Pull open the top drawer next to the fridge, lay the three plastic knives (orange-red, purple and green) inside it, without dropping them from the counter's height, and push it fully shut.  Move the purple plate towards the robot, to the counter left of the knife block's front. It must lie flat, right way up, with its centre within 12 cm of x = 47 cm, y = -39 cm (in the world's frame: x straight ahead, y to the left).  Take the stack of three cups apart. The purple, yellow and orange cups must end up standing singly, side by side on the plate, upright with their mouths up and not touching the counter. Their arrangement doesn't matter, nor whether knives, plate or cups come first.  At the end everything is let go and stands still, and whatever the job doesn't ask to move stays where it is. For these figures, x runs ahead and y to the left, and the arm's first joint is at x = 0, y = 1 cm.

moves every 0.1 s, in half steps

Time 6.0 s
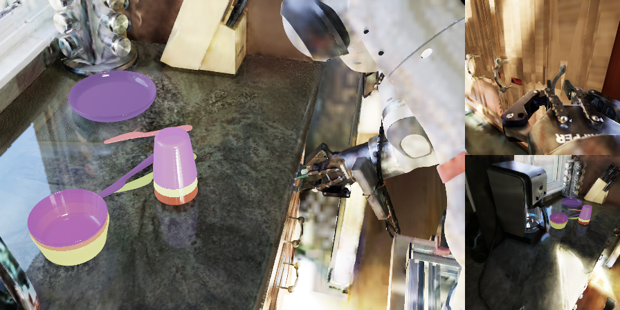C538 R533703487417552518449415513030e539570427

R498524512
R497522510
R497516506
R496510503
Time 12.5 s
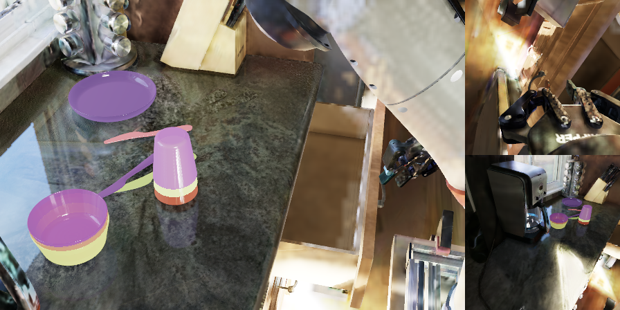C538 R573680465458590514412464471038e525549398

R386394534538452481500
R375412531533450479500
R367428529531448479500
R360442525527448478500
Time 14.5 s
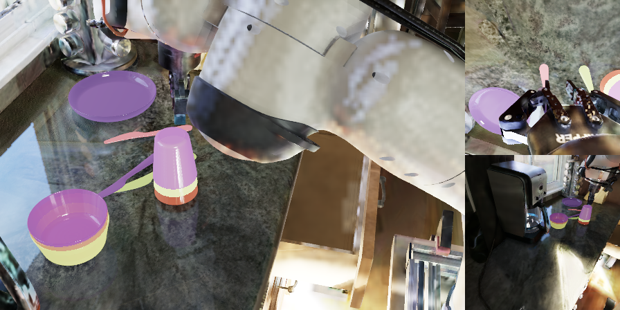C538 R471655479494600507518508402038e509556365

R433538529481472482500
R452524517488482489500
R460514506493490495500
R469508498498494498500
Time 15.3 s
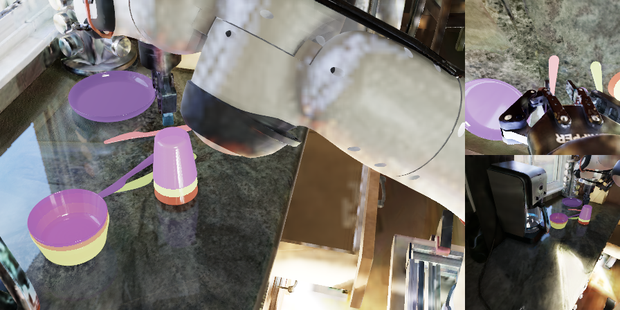C538 R465659483500600501528501404038e507562374

R487506496
R494504499
hold
hold
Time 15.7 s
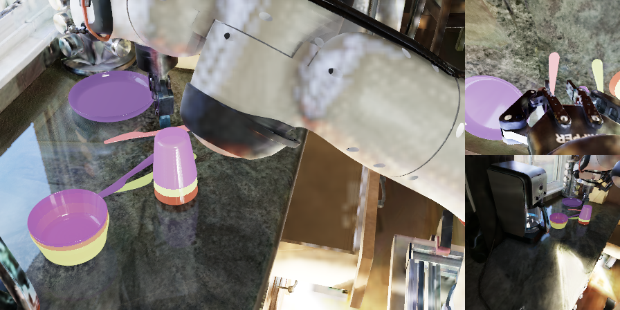C538 R464659482500600500528500404038e506563374

hold
hold
hold
hold
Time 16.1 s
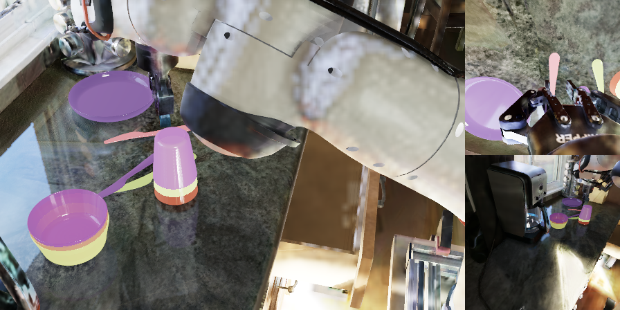C538 R464659483500600500527500404038e506563374

R499512504
R499522510
R500522512
R500528514500502500500
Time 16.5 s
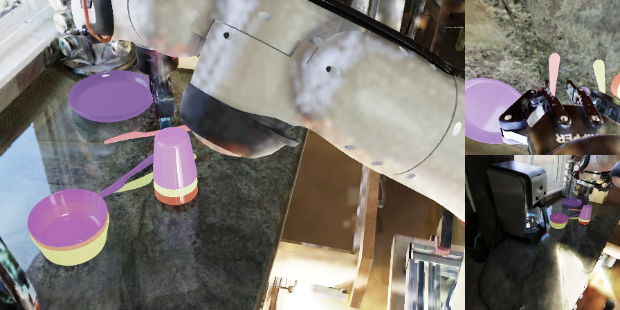C538 R464661483501600499527499404038e506564375

R498528512
R495526511
R495520509
R495518509
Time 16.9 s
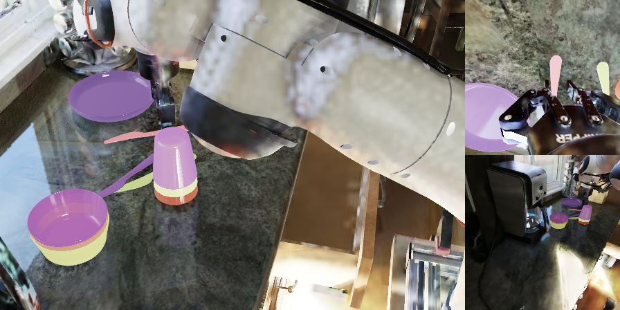C538 R465665483502600498527498404038e506565377

R495518509
R493516509
R493518511505500503500
R494520513505500503500
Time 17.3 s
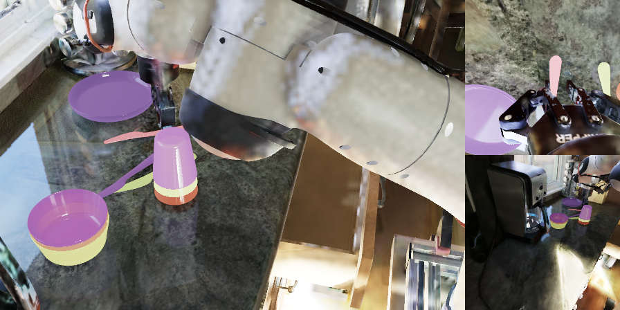C538 R465666482502600498527497404038e506566377

R494516513505500503500
R494512513506502503500
R494508513507502505500
R492506513505500505500
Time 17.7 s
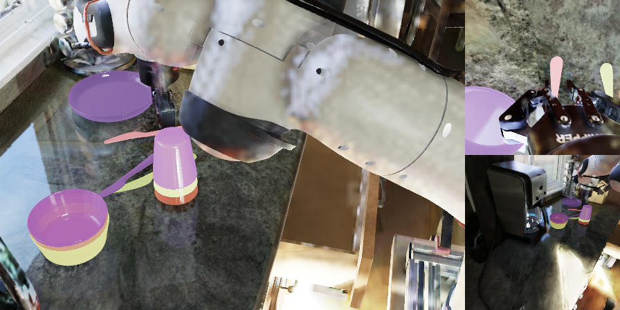C538 R465668483503600498527497404038e505567378

R493506511505500505500
R493506511505500505500
R495504509
R499504504
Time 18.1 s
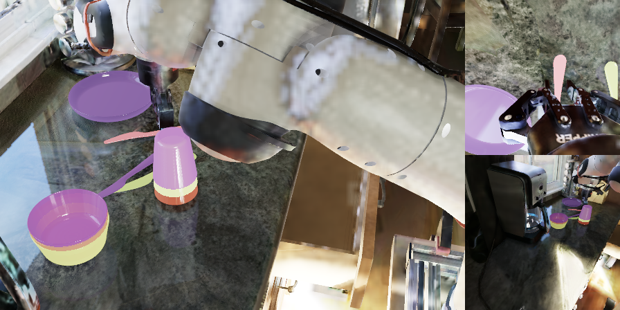C538 R464668484501600500526499403038e505567378

hold
hold
R504502497
R504502497
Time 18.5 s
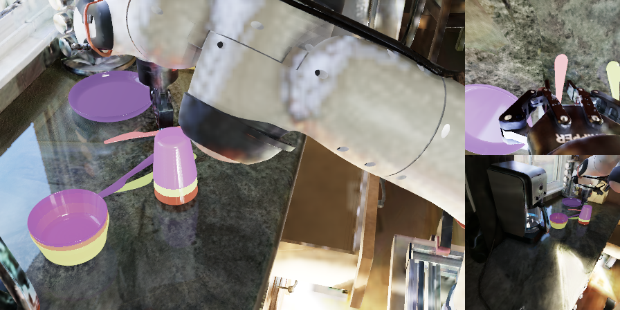C538 R463668484500600500527500404038e505567378

R504502497
R504502497500500500463
R504502497500500500463
R506500497500500500466
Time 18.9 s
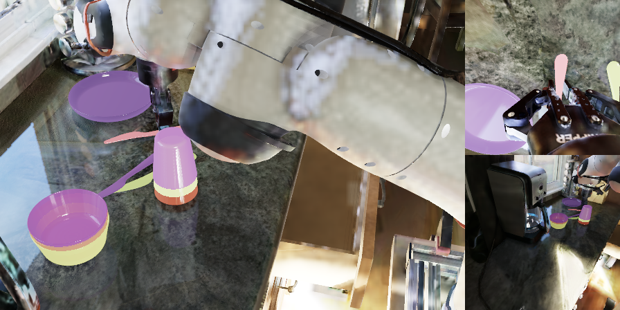C538 R463668485500600500527500404020e505567378

R505498493500500498477
R505498493498500498484
R505498493498500498484
R505498493498500498484
R505498493
R505498493
R505498493
R505498493
R507474493
R507450493
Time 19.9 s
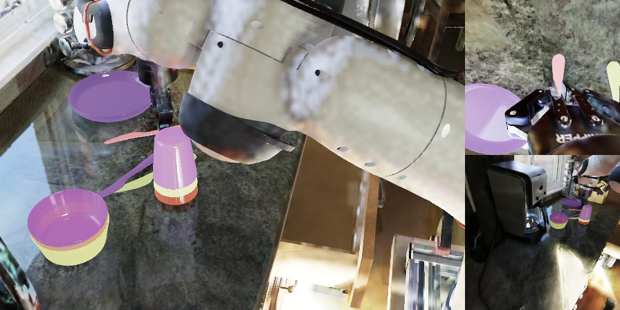C538 R464667485500600500527500404016e505566377

R540430484500520500490
R569412472500538502490
R601424458500558502490
R620442445499568504490
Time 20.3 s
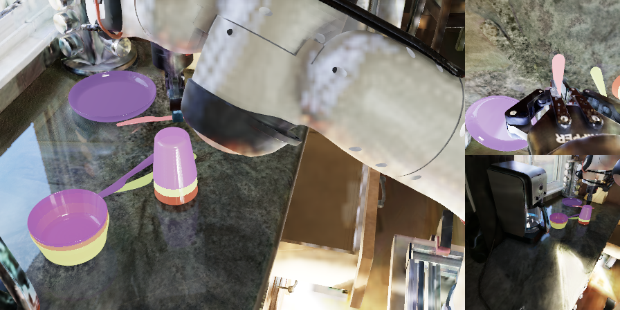C538 R473658484501600502510502401016e507561372

R629462440501574504490
R631474443503576504490
R628480448505578503490
R622482451505578505490
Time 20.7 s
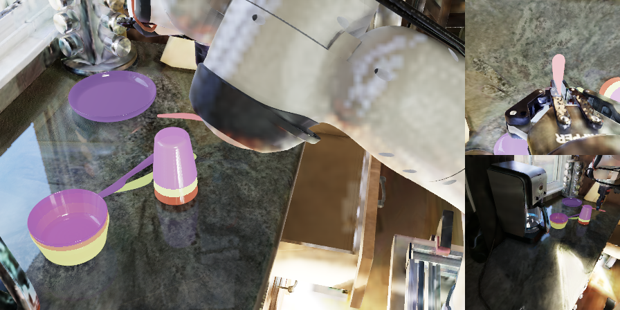C538 R494656476502600501473502404016e511553363

R617484455505578505490
R612486460505580507490
R606492467505580507490
R601498472505580509490
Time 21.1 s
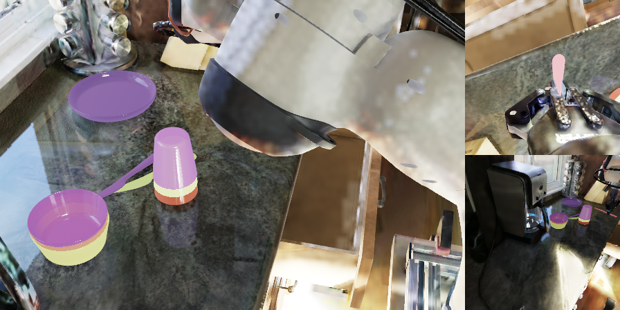C538 R514657469504600500439502421016e514549357

R600502476505580507490
R598506478505580507490
R596506481507580507490
R595506485507580507490
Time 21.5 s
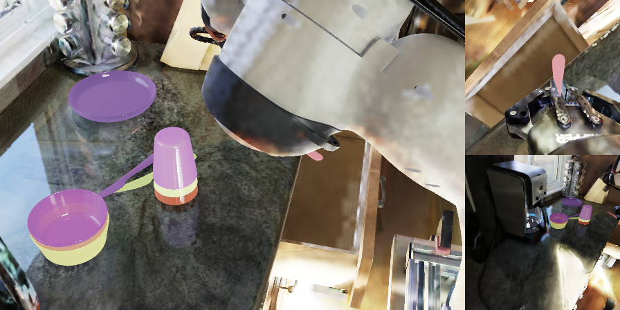C538 R532661463503600498414501449016e515548356

R595504487509580505490
R595504489509580505490
R590526506508574503490
R586546520508570503490
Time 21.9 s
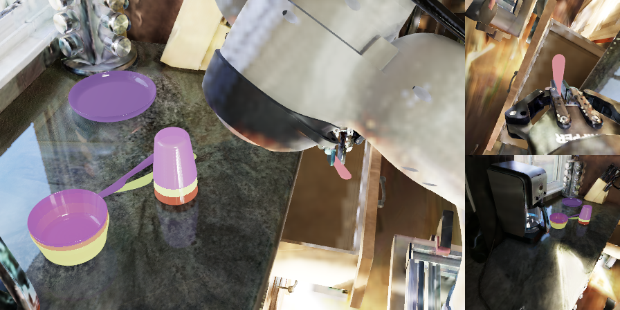C538 R547666458502600496401501484016e515548358

R556580551508550503490
R529606575508532503490
R500614589509504505490
R482612599511480507490
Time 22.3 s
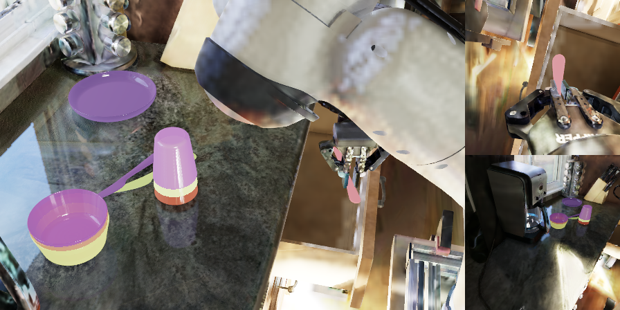C538 R554683461501600496400501497016e512553372

R476590600513456508490
R477572594515442508490
R480560586515434506490
R479554580515430506490
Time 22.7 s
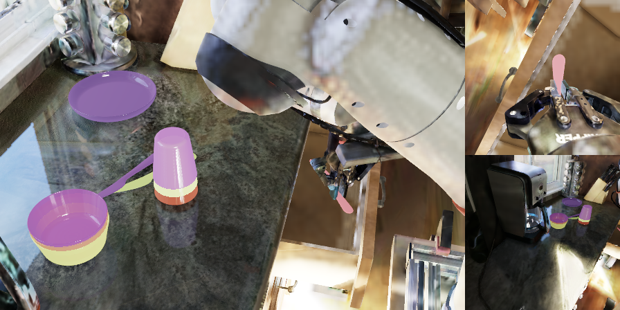C538 R551696468497600498405497469016e512558385

R480552577515430506490
R482554575515430506490
R488552570515440504490
R491550564512452502490
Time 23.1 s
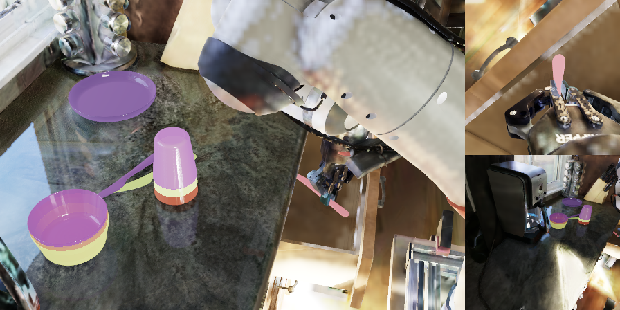C538 R548704473493600500421494439016e512564392

R496546555512470500490
R498542547510484501490
R500528542510494499490
R503514538508498499490
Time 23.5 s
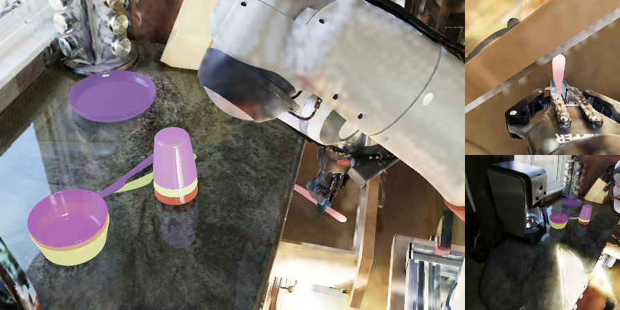C538 R547710475492600500428495431016e511568396

R503504538508500499490
R503498538508500499490
R503496536508500501490
R505496536508502501490
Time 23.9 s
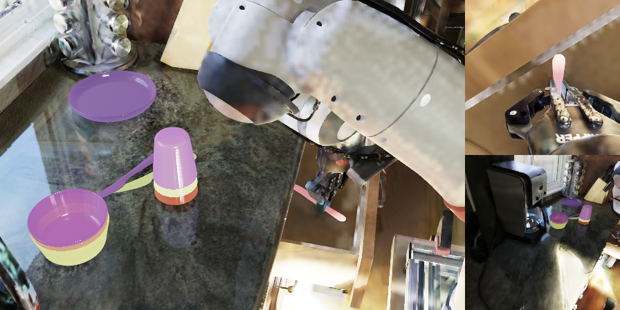C538 R547711476492600502428496431016e511569396

R506498529506502501490
R505500520
R501502510
hold
